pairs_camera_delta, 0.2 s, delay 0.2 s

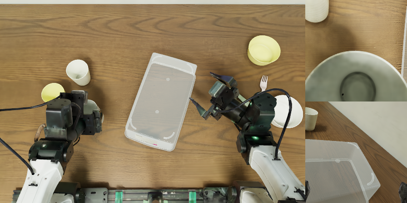R 152 -41 765, -69 -57 43, 61 -79 -7, 92. L -202 36 816, 17 -35 92, 98 2 -18, 75. Camera 889, 1 -32 -95

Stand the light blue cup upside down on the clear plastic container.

R: position x=-13 y=-14 z=-26 rotation rx=-13.9 ry=-14.2 rz=+9.5 grip=+1 | L: position x=+38 y=-37 z=-40 rotation rx=+0.9 ry=+16.1 rz=-5.7 grip=-4
